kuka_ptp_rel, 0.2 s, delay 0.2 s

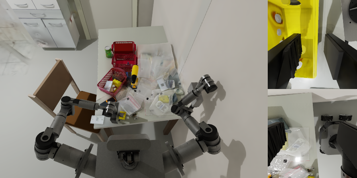R joints 155 -93 -37 -113 -75 148 14, 340 -443 229, -5 1 -100, -100 1 5, 72. L joints 17 79 -10 -95 -66 77 -2, 326 89 34, 6 -9 -99, -98 17 -8, 32. Camera -148 -11 1242, 53 -3 -85, -4 -100 1

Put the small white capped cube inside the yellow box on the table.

L: PTP_REL {A1 -0.68, A2 -0.24, A3 -0.50, A4 -0.66, A5 -0.70, A6 0.76, A7 -0.26}
L: GRIP(23.4)
